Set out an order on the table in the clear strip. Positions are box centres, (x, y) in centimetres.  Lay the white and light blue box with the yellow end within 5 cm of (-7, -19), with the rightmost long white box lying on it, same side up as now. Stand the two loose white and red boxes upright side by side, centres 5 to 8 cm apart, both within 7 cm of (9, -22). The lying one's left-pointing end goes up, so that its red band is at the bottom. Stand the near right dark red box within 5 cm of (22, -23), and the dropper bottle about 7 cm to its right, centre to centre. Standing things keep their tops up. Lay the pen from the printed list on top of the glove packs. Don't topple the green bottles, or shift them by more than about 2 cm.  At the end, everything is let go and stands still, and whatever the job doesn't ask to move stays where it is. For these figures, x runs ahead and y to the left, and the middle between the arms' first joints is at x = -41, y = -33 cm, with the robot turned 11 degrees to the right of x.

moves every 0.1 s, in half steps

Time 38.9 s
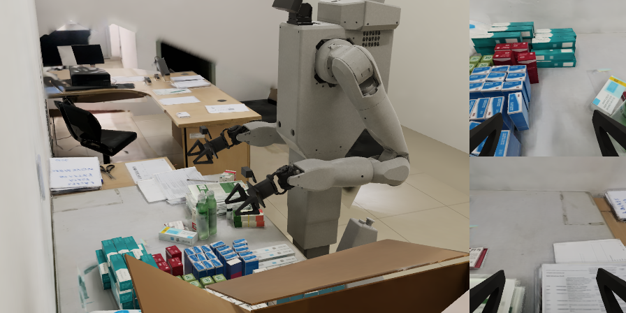C520 R457685750413538468465498594089e607673802 L499685634413536466465502594089e645673695

R508502514503496491500 L476502483502500494500
R518508528507492481500 L457506461506500489500
R519506535512490474500 L436498447508498479500
R518504532513488471500 L433488444510494474500
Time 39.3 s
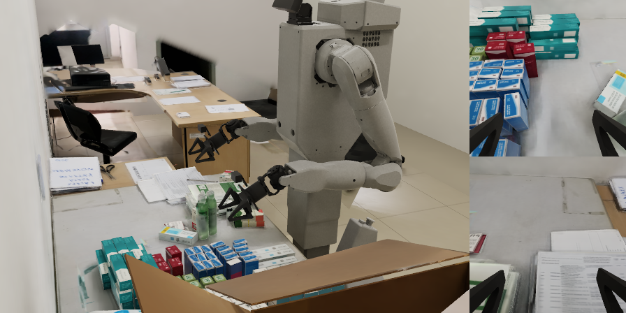C520 R459686755420551467460498592089e604673808 L492689630418549469466501594090e636677689

R519506524514484469500 L436484447508490471500
R514502524515484469500 L439484452509488469500e396524411
R511498528517486470500 L441488453510488467495e452478231
R510496525517486472500 L443492451510492461495e453444163
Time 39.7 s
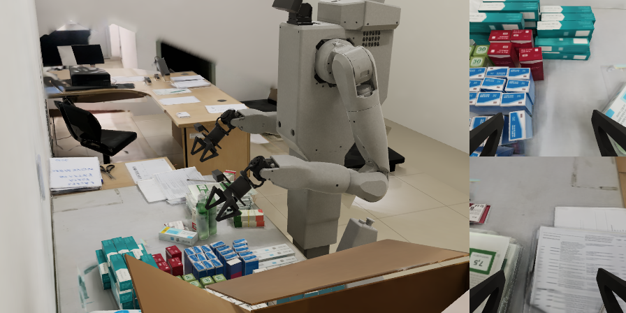C520 R461686759434566465453500588089e595672820 L483686624427560468460500592086e621681675

R517504534523482466500e303368792 L444504437514494450492e432412134
R528512540529476455500e264326807 L438510424518496439495e399384120
R534518553537472445500e231288810 L429508408523502432494e373350110
R540520564544470437500e200250805 L429512391526506424500e352316107
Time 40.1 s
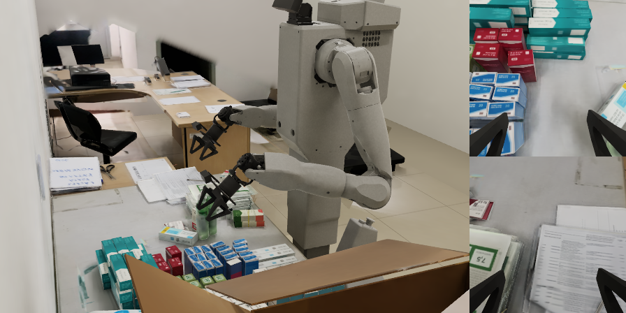C520 R461686759438569463450501587089e586667836 L476686624430566473461497592079e618678654

R547522575553466432500e171214792 L427514373527502414495e329240073
R545520576551470436500e185214766 L448512370523498421500e347236111
R544522578552474440500e200216741 L470510361517494425500e367240149
R541524581550478444500e218218716 L492508348510488431500e389248187
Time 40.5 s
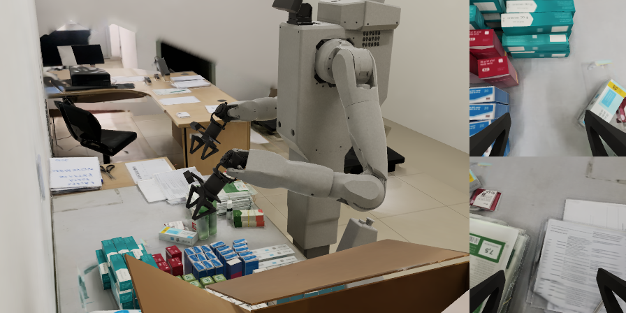C520 R462685758447575461443503582089e570657852 L465687628436576486470492595074e606669629

R538524582548482450500e237222693 L511508342506484436500e410258222
R535524585546486455500e254230672 L522506342504480444500e430270257
R530522586543490458500e272238651 L531502347501478451500e447288291
R528522587541492464500e292248630 L535498353498478459500e460306324
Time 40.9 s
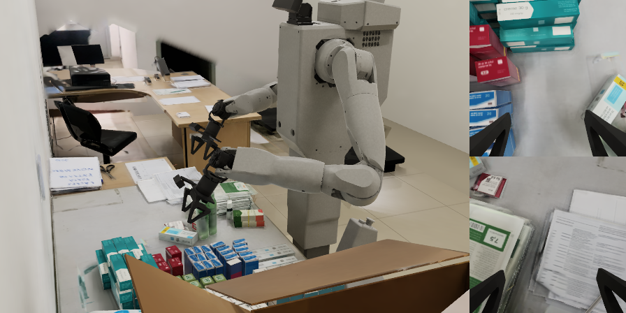C520 R464686758456581461438504579089e556645864 L463689625447584489470494595074e598655610

R529522596545490459500e302260609 L517496351501476456500e441332359
R525520594544492461500e321276592 L511492361502478460500e443354388
R525516601547490458500e335294572 L493494374502470460500e414326387
R522512602549488458500e352316554 L479492390501468462500e391302392
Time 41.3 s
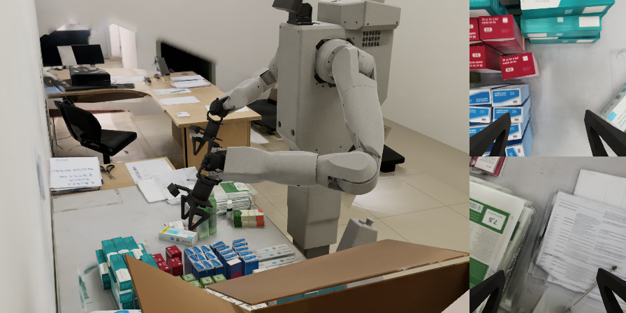C520 R467687760465587466435504576089e543633871 L464691616458590488466497594074e592642598

R518508601549488460500e363326541 L473494399500466464500e382300403
R512504594541490468500e388344533 L475500401499464468500e387314418
R509498586535492474500e414364526 L478502398498464471500e396330430
R503496578528494481500e435384521 L482504393497464473500e408344438
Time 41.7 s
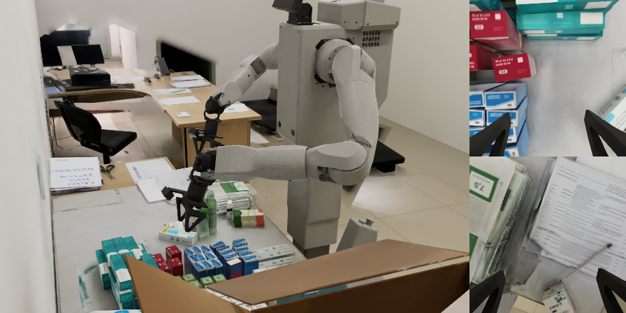C520 R471689768481596479431503573089e529615875 L462693616465593489464498593074e584632593

R499494566522496487500e456408516 L484504392494464476500e419360449
R498494551515498493500e472432511 L485504396494466481500e426376458
R496494533510498497500 L483504406493470485500e433394467
R501498520506498496500 L482504415494474487500e443412475
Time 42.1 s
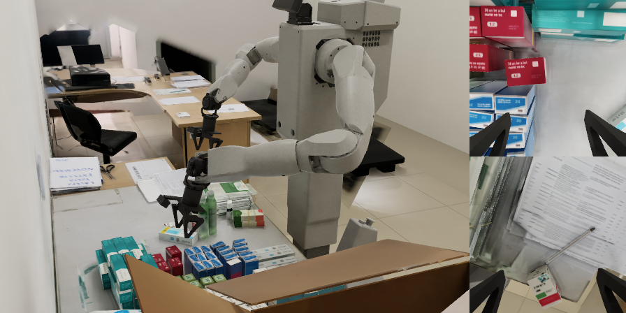C520 R470687776484598487430498571089e523604877 L461696611473595486457501590074e577623589

R507504511 L485498426495478492500e454426481
R508508507 L483490441495482496500e467444486
R504506506 L484482458496488500500e479464492
R507506505 L480476478497496503500
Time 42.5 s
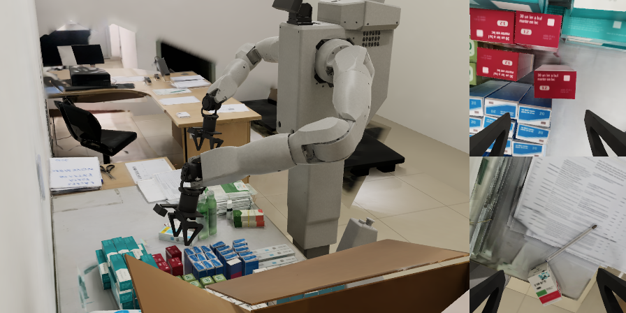C520 R471688776486598487430499571089e523603877 L460697602479596482449505586074e573615587

R504506506 L487484495
R505506504 L494494500
R505504504
R504502501e496492500 L496498499
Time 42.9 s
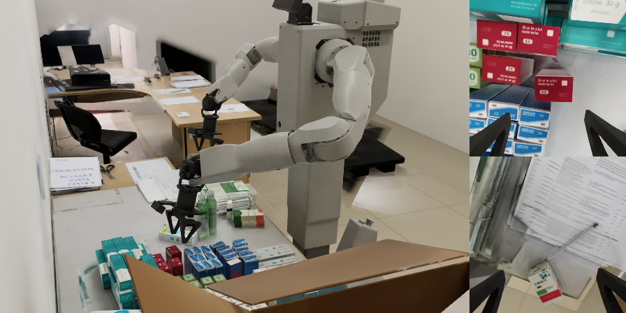C520 R472689777487598488430500571089e523603877 L459696602478596482449505586074e572614587

hold
R494496500
R492494499
hold
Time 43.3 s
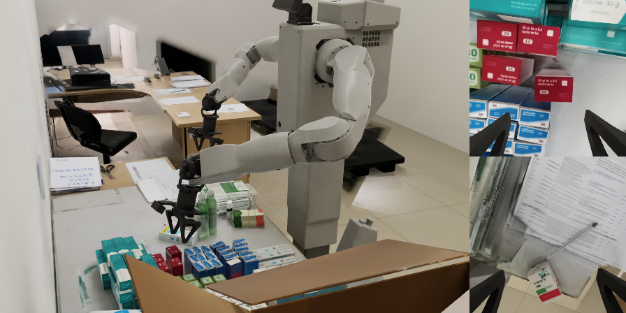C520 R471688777487598488430499571089e523603877 L459696602478596482449505586074e572614587

R504502501
R503502499
hold
hold
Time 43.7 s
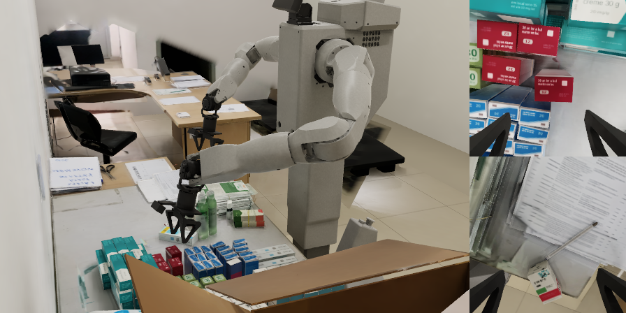C520 R471689777487599488430499571089e523602877 L459696602478596482449505586074e572614587

hold
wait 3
L491518501501500503495
L482536502501500503495
L486534503
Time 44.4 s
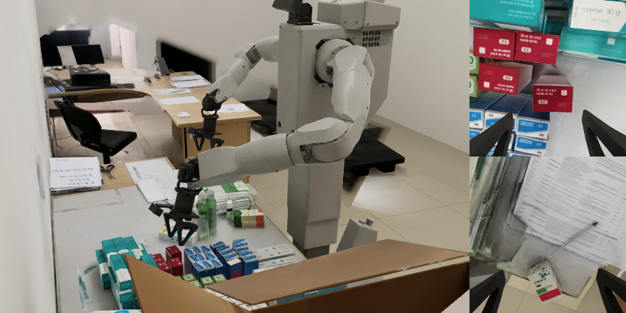C520 R472689777487599488430499571089e523602877 L457698601476595482449504586069e571616588

L495534509
L496532505
L496530499
L501522498
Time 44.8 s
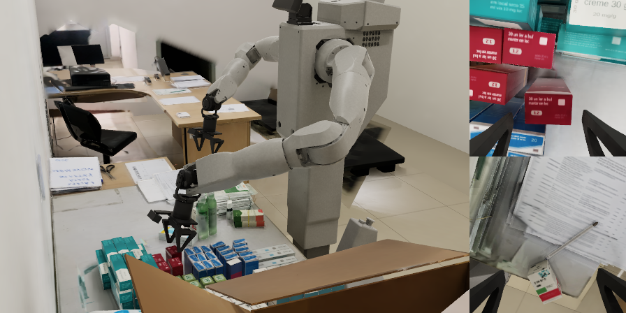C520 R472689777487599488430499571089e523602877 L456704601476595482449504586069e569618589

L500518500
L498516499e494494500
L500518500e491494501
L500516500
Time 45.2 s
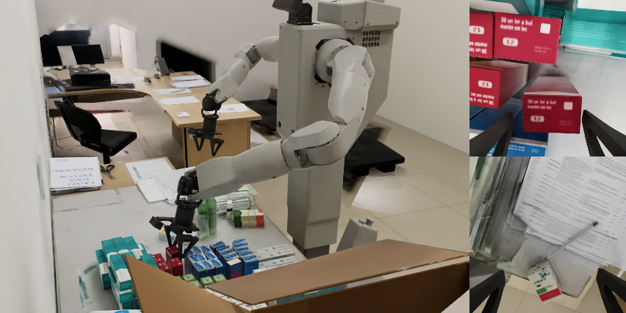C520 R472689777487599488430499571089e523602877 L457709601478596482449505586069e568618590

L494512500
L492510499
L496508500502500501495
L499504502502500501495
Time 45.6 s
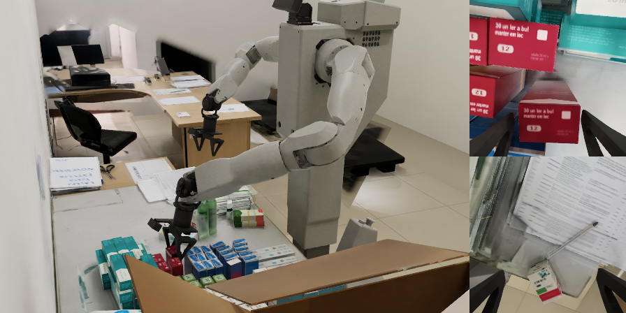C520 R472689777487599488430499571089e523602877 L456710601477596482449504586067e567618590

L502500501500500500492
L502500501500500500492
L502502501500500500492
L500502500500500500492
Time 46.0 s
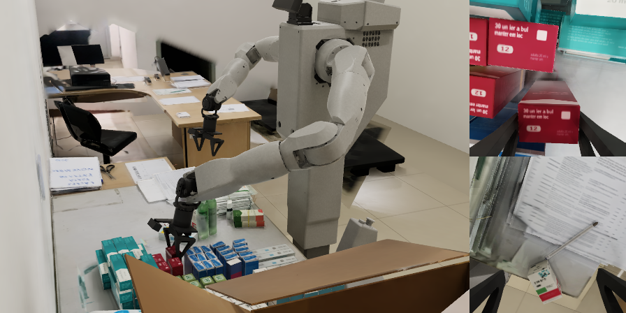C520 R472689777487599488430499571089e523602877 L456710601477596482449504586055e567618590

L501500498500500500492
L503500499500500500492
L502500501500500500492
L499502502500500500492
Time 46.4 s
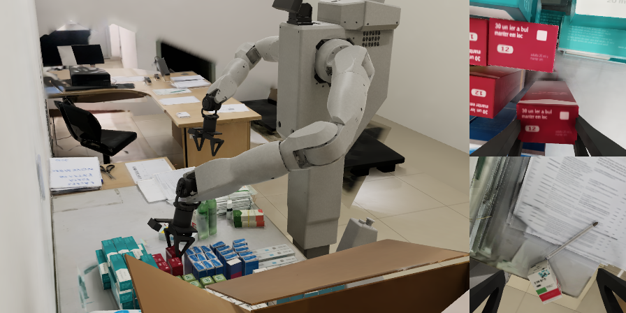C520 R472689777487599488430499571089e523602877 L456710601477596482449504586044e567618590

L499502502500500500492
L500500500500500500495
L500500500500500500495
L501500498500500500506
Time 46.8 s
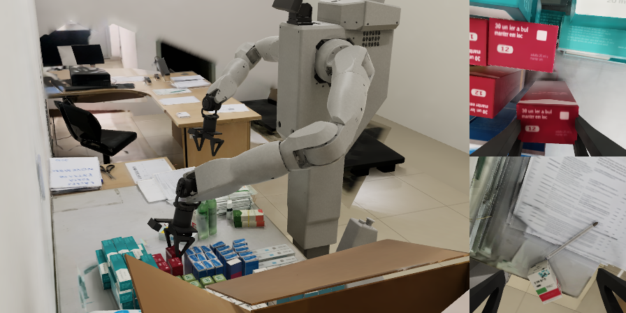C520 R472689777487599488430499571089e523602877 L456710601477596482449504586044e567618590

hold
hold
hold
L499478504
L498456506
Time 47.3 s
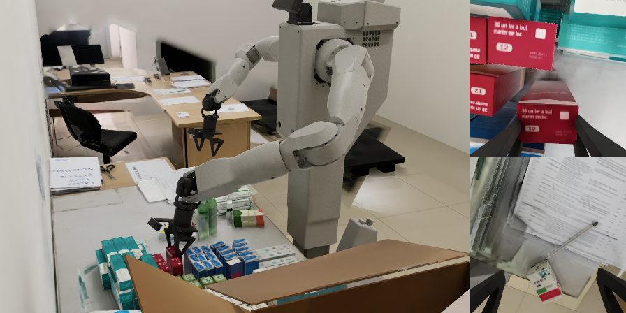C520 R472689777487599488430499571089e523602877 L456709602477596482450504586044e567618590

L491454520501506503500
L480458525500512504500
L488476545499518502500
L499488568500522500500
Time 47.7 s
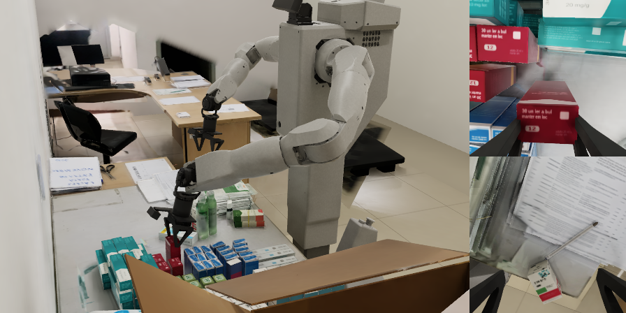C520 R472689777487599488430499571089e523602877 L455703608475596484457503590044e567616589

L512494577500522500500
L522500579500520500500
L523502564500518500500
L520504550500514500500
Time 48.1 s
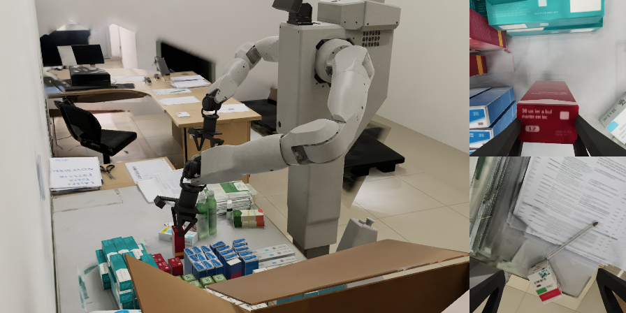C520 R472689777487599488430499571089e523602877 L458702623472595488469503595044e567617590

L518508539500512500500
L516508531500510500500
L510514519
L505518508e493498502
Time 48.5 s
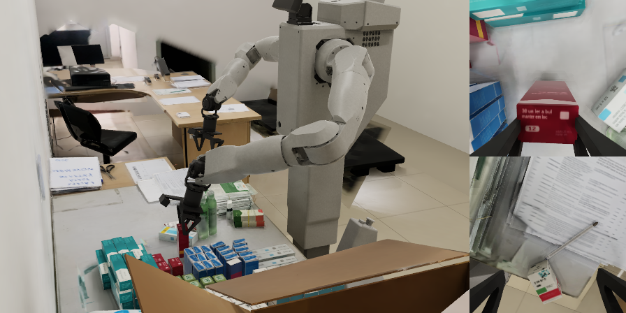C520 R472689777487599488430499571089e523602877 L461705628472596490475502597044e568618590

L503518503e493500502
L499514502
L492502504
L490502503
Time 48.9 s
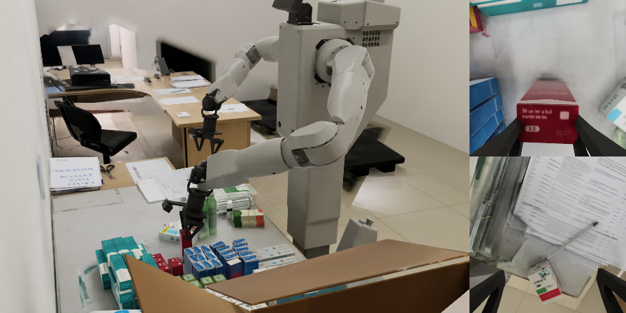C520 R472689777487599488430499571089e523602877 L462709628473596490475503597044e568618590

L495508502
L494512500
L497508501500502500524
L497502501500502500524
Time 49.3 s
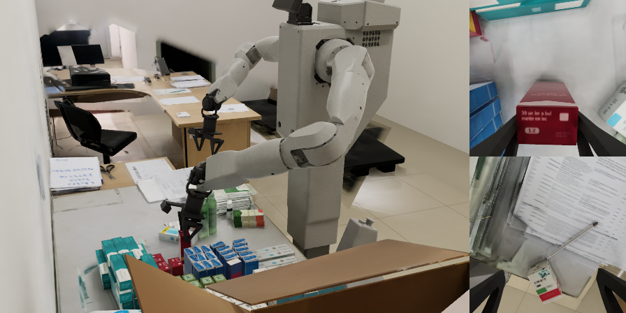C520 R472689777487599488430499571089e523602877 L461710628472596490475503597058e567619590

L497500501500500500516
hold
hold
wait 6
L504474501500502500500
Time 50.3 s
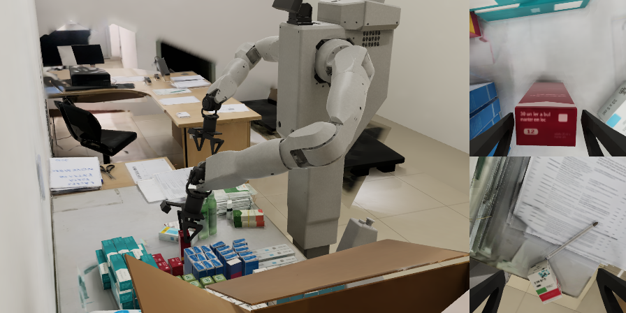C520 R472689777487599488430499571089e523602877 L461710628472596490475503597067e567618590

L505448504499504497500
L500444513501512498500
L485448507499518502500
L474468529502526501500
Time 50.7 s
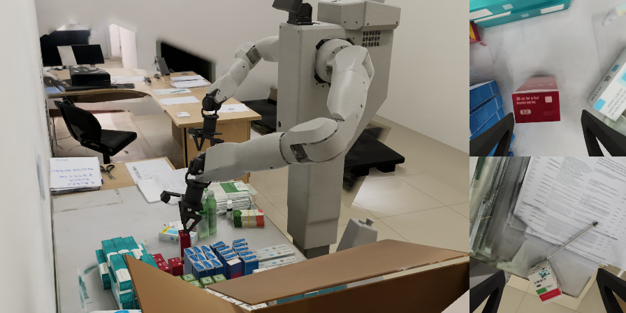C520 R472689777487599488430499571089e523602877 L461702632473596493485503599067e566616589

L472484554503530499500
L476492547503522499500
L475500557504522500500
L475508561505526498500
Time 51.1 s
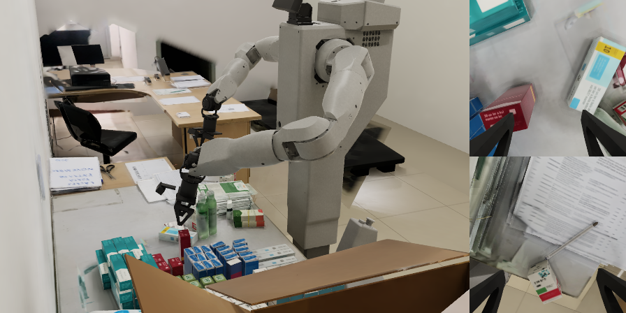C520 R472689777487599488430499571089e523602877 L456701642473596501502500600067e561616592

L476508553503522499500
L473510562505526498505
L471514568507532498505
L476514547503522499500
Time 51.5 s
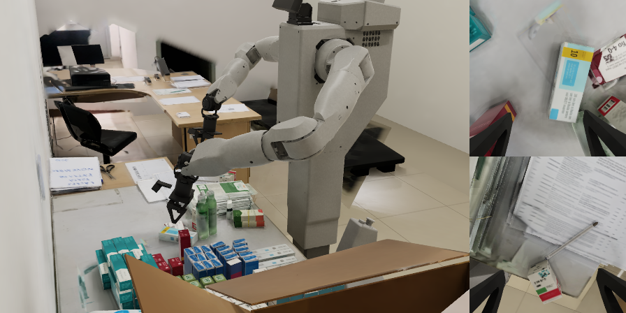C520 R472689777487599488430499571089e523602877 L451704653475597509520496598071e553617596

L480516542503518499500
L483520541503520499500
L484522532500518500500
L488512527501512498500
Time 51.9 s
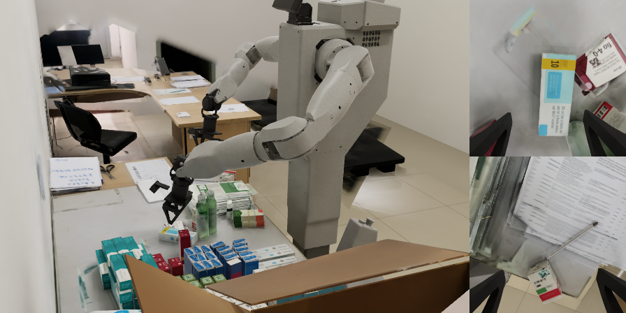C520 R472689777487599488430499571089e523602877 L449708659477597513531495595071e548618600

L491512520502508501500
L490516509
L494520504500502500500
L497518503
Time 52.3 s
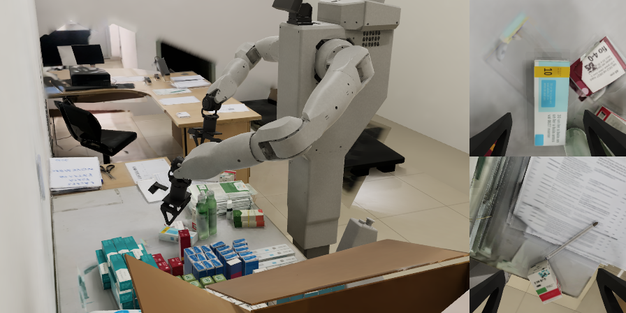C520 R472689777487599488430499571089e523602877 L447710662478596514534494594071e545619602

L497516508
L499516508500504500500
L499518508
L498516506
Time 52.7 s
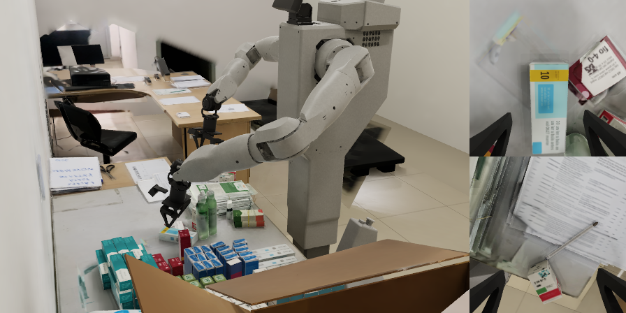C520 R472689777487599488430499571089e523602877 L446713663479597515536494593071e544620604

L499508504
L501504503
hold
hold
L497522503
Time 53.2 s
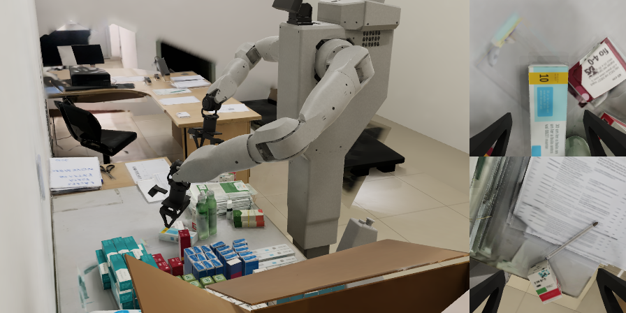C520 R472689777487599488430499571089e523602877 L446714664478597515536494593071e544620604

L495540509500502500500
L497536508
L500532511e500528517
L495526507e503530516
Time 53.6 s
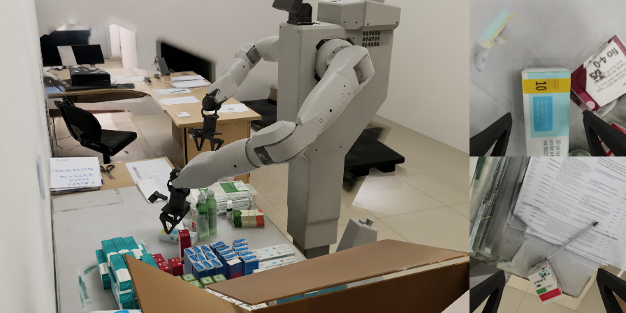C520 R472689777487599488430499571089e523602877 L445721665478596515537494593071e543623607

L497532503
L500520504
L500516504
L497512503
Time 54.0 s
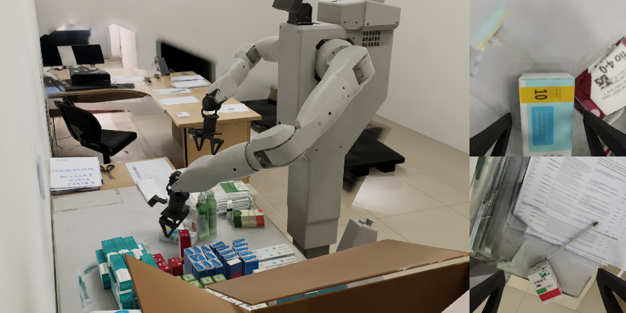C520 R472689777487599488430499571089e523602877 L445725665478597515537494593071e542627609

L495514502
L499516504
L500518504e505520510
L501514503e505520508
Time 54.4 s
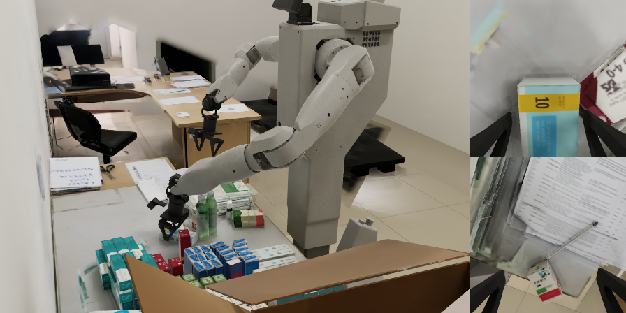C520 R472689777487599488430499571089e523602877 L444728665478596514537495593071e542628611

L505514504501500498495
L501504503501500498495
L497498501500500500492
L498496499500500500492
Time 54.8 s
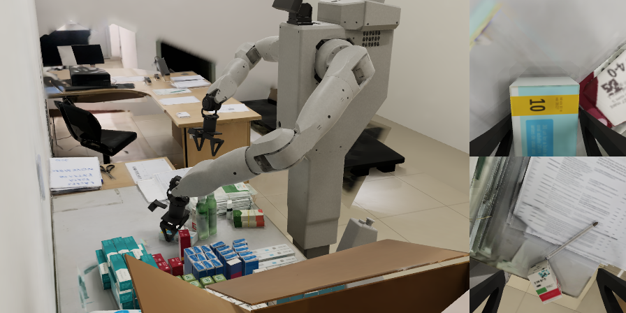C520 R472689777487599488430499571089e523602877 L445729666479597515537494593065e543630612

L498498499500500500492
L498496499500500500492
L498498499500500500492
L498498499500500500492
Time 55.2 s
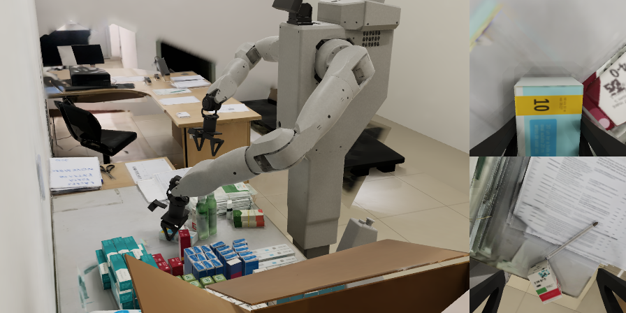C520 R472689777487599488430499571089e523602877 L445729666479597515537494593050e543630612

L500498500500500500492
L500498500500500500492
L500500500500500500495
L501500498500500500495
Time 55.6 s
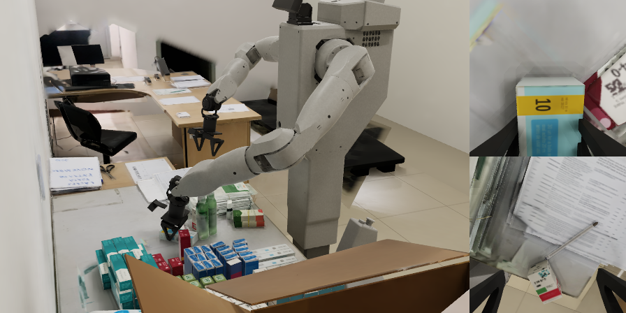C520 R472689777487599488430499571089e523602877 L445729666479597515537494593048e543630611

L500500500500500500506
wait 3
L501484498
L501468498
L504460495
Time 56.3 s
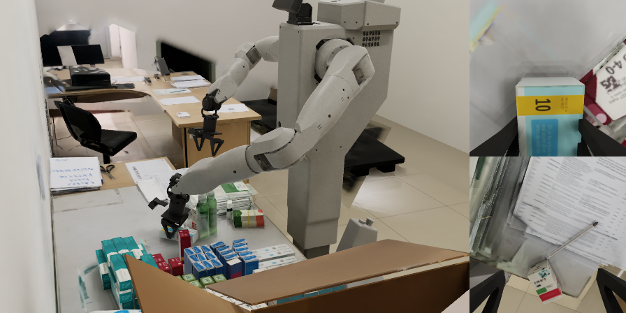C520 R472689777487599488430499571089e523602877 L445726666479597514538494592048e543629610

L503458486503502499500
L512456468
L517452453501502498500
L534456442501498496500
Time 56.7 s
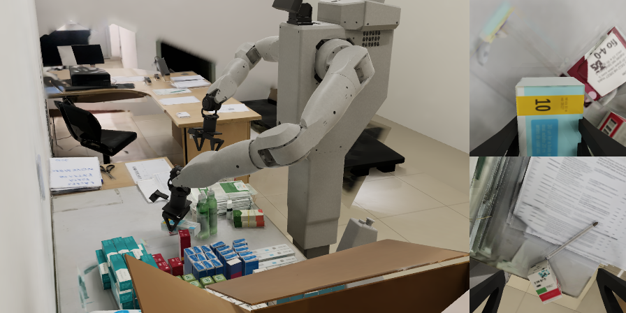C520 R472689777487599488430499571089e523602877 L448719663481597517539492592048e545624606

L544462439501494498500
L552466440501492498500
L563476455501488498500
L571482464501484498500
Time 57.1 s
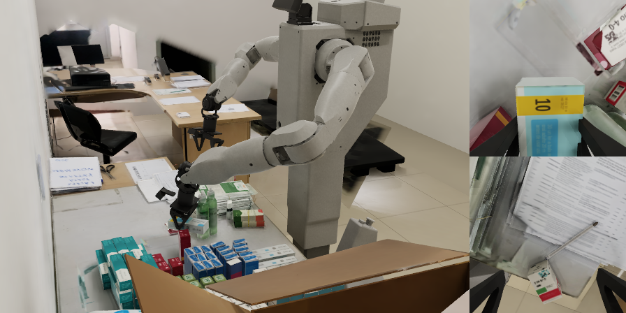C520 R472689777487599488430499571089e523602877 L457710652480597515533492594048e557619596

L578488473503484499500e571486458
L557500483503490499500e545484472
L556502482500488500500
L557498485499482502500
